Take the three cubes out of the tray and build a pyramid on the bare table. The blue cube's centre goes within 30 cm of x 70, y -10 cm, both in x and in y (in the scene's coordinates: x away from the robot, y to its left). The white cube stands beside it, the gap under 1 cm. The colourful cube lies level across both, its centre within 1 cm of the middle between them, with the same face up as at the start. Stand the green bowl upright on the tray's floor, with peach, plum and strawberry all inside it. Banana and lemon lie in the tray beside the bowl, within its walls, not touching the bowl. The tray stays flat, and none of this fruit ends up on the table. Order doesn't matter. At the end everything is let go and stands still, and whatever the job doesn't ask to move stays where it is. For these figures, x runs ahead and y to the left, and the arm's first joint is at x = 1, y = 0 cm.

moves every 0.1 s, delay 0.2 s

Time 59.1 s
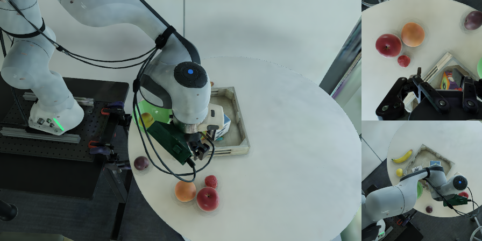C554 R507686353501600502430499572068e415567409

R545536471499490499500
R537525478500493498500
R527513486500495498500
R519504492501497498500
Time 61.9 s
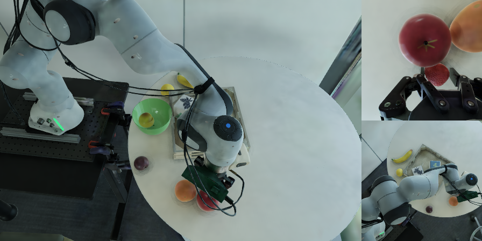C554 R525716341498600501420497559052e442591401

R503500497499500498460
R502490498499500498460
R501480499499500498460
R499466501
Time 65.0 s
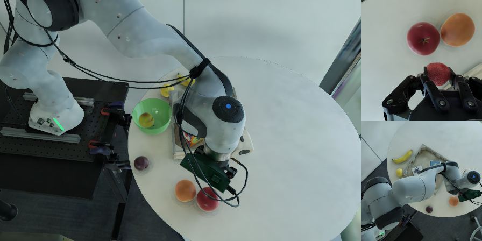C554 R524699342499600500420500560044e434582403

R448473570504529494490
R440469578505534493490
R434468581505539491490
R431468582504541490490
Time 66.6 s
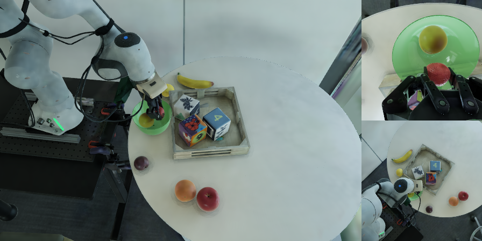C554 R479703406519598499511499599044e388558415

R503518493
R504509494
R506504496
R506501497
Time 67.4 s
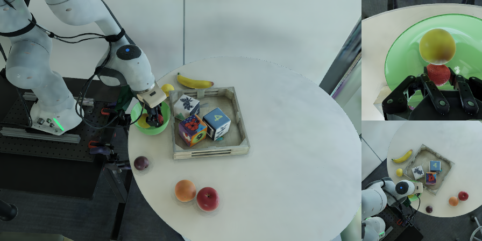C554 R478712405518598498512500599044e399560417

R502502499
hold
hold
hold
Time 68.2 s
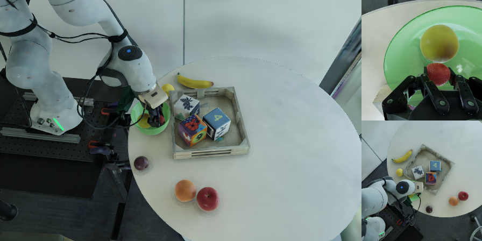C554 R479713404519598497511501599044e401560418

R497488501500500500507
R494478501
R489457499
R481438495
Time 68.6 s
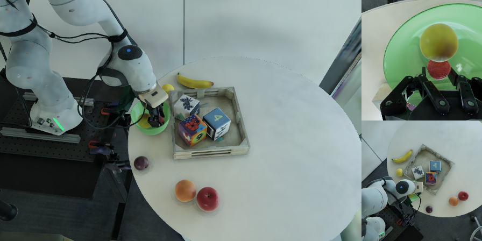C554 R480712405520598497510501599051e399560417

R475429484502502501526
R469428474501502501526
R465444457501502504525
R462462442501501507516
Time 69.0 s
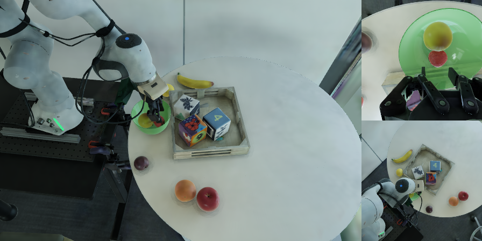C554 R479699403519598497510501599057e385558415

R464486429501500510507
R469502420501500513500
R474517419500499514500
R478527420500499515500
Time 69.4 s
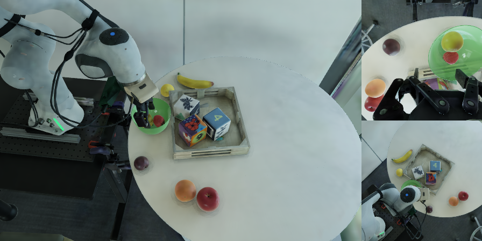C554 R471687387515599499512499599078e368558413

R483537433499499513500
R487542445499500511500
R492539464499500508500
R496535476499500505500
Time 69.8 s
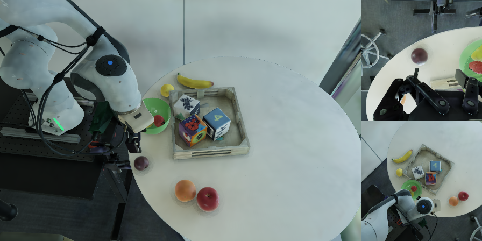C554 R465693367506600501511499599078e376558410

R499523486499500503500
R500513491
R500505493
R500501495
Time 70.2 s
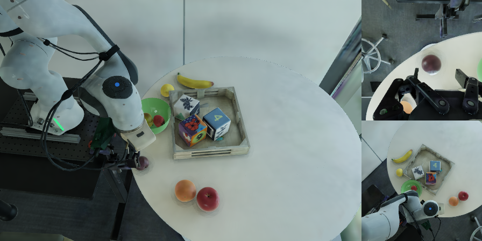C554 R463702361501600500511499599078e389559408

R499499496
R499500496
R499500497
R499500498
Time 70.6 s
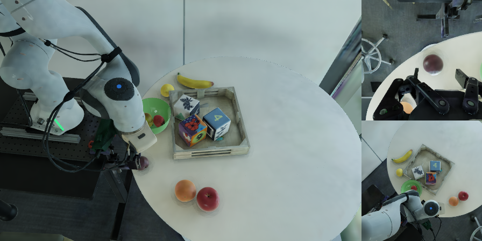C554 R463703360501600500511500599078e391559408

hold
hold
hold
R499511500
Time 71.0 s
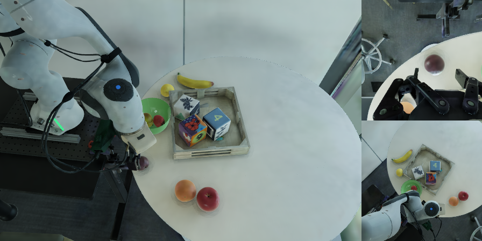C554 R463703359501600500512500599078e391559408

R498521500
R498529500
R498534499
R498532499
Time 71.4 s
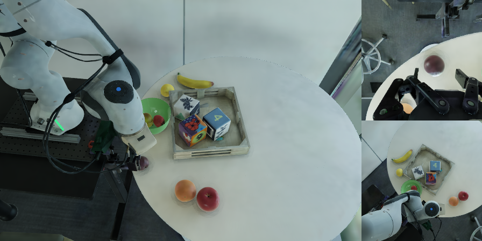C554 R463705359501600501512499599078e394560408

R499527500
R500518500499499501460
R502509500499499500460
R503503500499500500460
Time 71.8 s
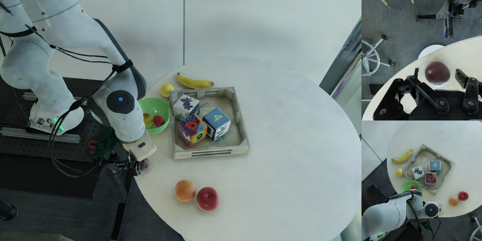C554 R462714359500600501512499599077e403562408

R503500500500500499460
R502499501500500499460
R502500502500500499460
R501491501500500499460
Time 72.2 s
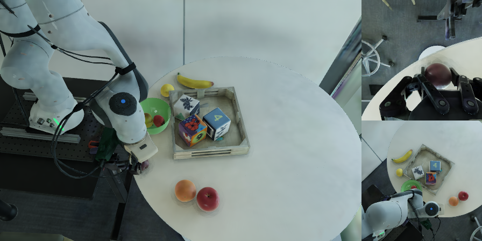C554 R462715359499600500511500599054e406563408

R500483501500501499460
R499470500
R498459501
R496458503
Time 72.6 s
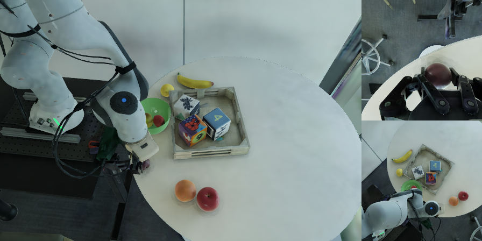C554 R463714359499600499510501600054e404562408

R495461505
R493473505
R491483505
R490491504
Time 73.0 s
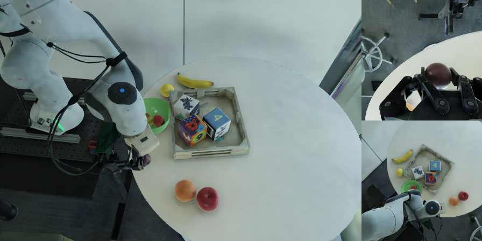C554 R465705358501600499510501600054e396560408

R489496503
R489497503
R490497503
R491496503
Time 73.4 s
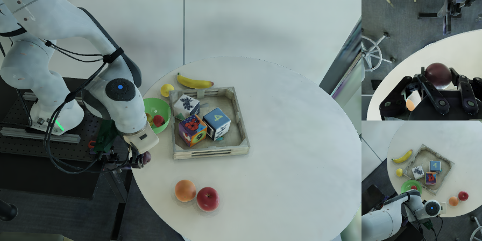C554 R465703358501600499510501599054e392559408

R494496503
R497497502
R499498501
hold
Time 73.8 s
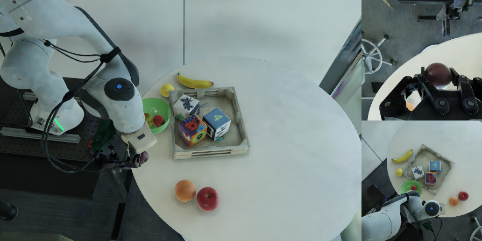C554 R463702359500600500511500599054e390559408

hold
hold
hold
hold
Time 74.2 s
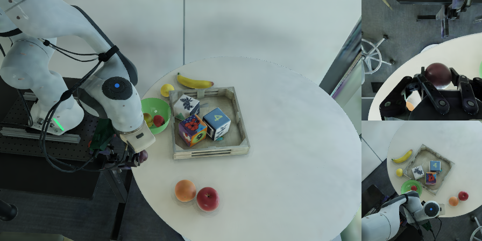C554 R463702359500600500512500599054e389559408

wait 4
R501490502
R502480504
R507463520
R512448535
R517445556
R518448569
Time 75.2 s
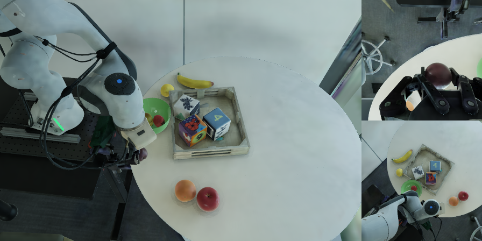C554 R463698361498600499511501599054e385558408

R518461578
R517475583
R515500575
R515519567
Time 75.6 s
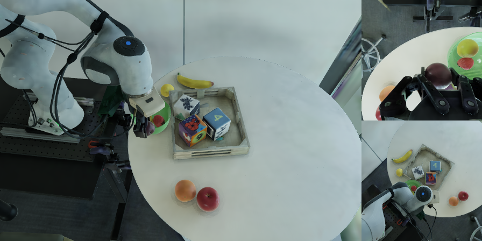C554 R470684379499600499511501599054e373558411

R512537547
R512549531
R509549516
R506543508
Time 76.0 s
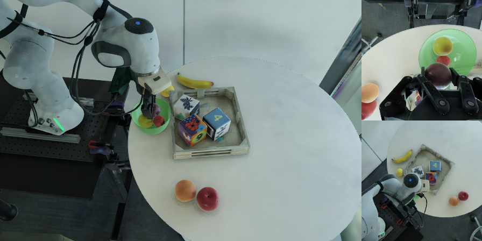C554 R473687397499600499510501599054e374557413

R504533504
R502525503
R502515504
R502509504
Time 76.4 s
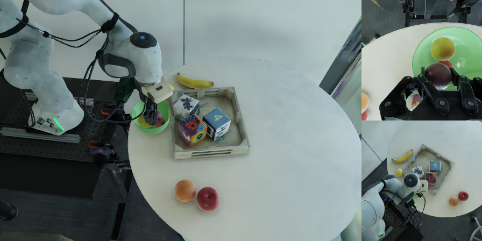C554 R473699399498600499512502599054e385557414

R504505504
R504503504502499498490
R504502504502499498490
R504502504502499498490
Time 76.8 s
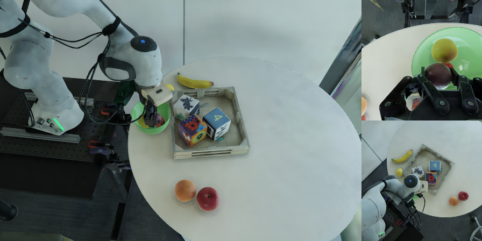C554 R473701399498600498512502599054e387558414

R503503503
R502503502
R501502501
hold
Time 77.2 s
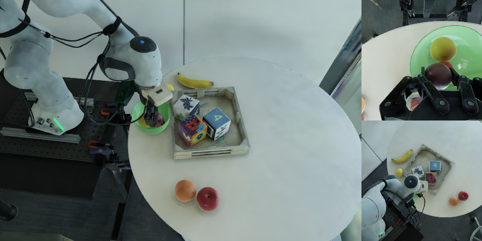C554 R473702400499600500512500599054e388558414

hold
hold
hold
R500499500500500500514
R500499500500500500507
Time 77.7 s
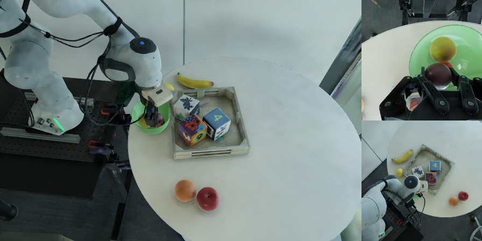C554 R473702400500600500511500599054e388558414

R501486500500500500507
R502474500
R513458500
R523445500500498500500
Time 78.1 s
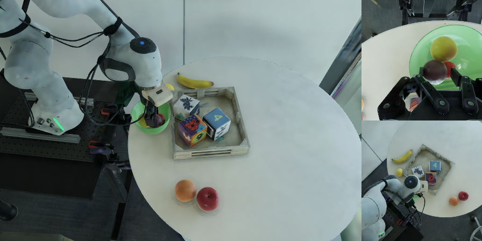C554 R474702400500600500511500599061e388558414

R546449499499489501528
R564460499499480501528
R579483499498469502526
R589503498498463504517
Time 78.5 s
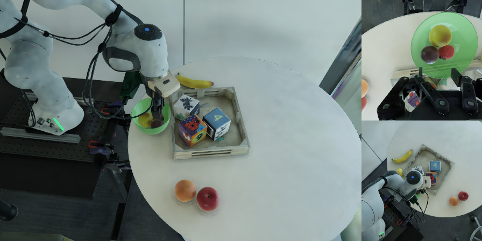C554 R483689400503600501506499600067e385558414

R593520496498459505508
R596530495497459506500
R588532495497465506500
R580530497498471505500
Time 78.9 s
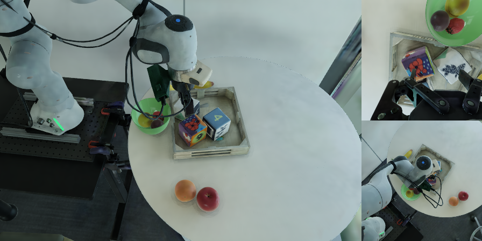C554 R506685400505600501470500595089e401561416

R561525498499481505500
R545520497500488504500
R527512496501494503500
R514505497502497503500
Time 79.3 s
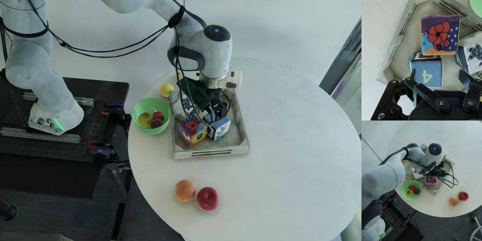C554 R527694399503600499444503583089e422570420

R506500498502499503500
R502497499502500503500
R500497500502500503500
hold
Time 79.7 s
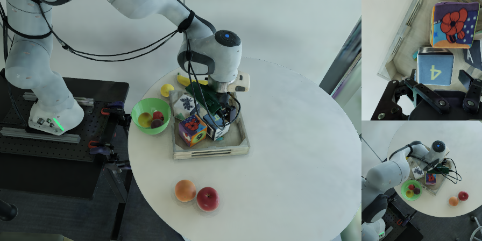C554 R532696398502600498441502581089e428574420

hold
hold
hold
hold
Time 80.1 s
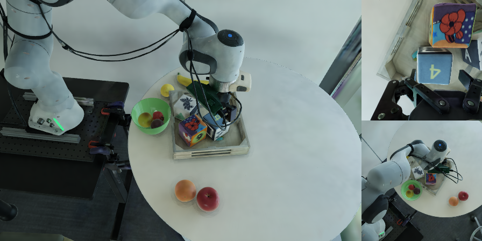C554 R532695398500600500441500581089e428574419

hold
hold
hold
hold
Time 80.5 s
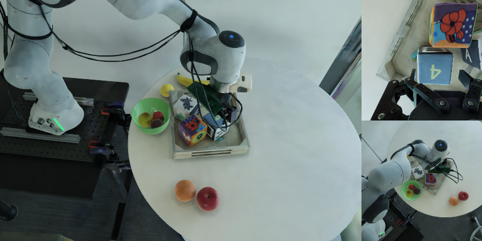C554 R532696398499600500441499581089e429575419

hold
R503507499499501499500
R505515498499502498500
R506523498
R507528498499502498500
R507528499499502498500
R507526499
R507517500500502497460
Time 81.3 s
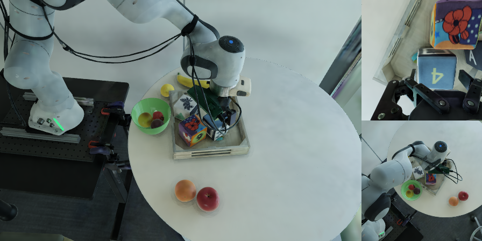C554 R532701398499600500441499581089e431577419

R507509499500502497460
R506503499500501497460
R505500499500501497460
R504492499500501498460
